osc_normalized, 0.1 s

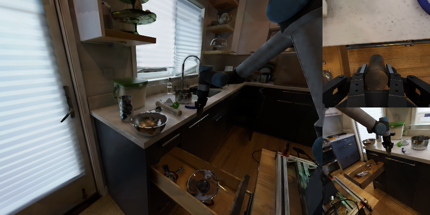R 614 -211 42, 7 -6 -100, -8 -100 5, 30. Camera 255 604 367, 62 -70 -34, -75 -66 1

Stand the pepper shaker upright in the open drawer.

[-0.113, 0.245, -0.159, 0.008, 0.002, 0.005, 1.00]
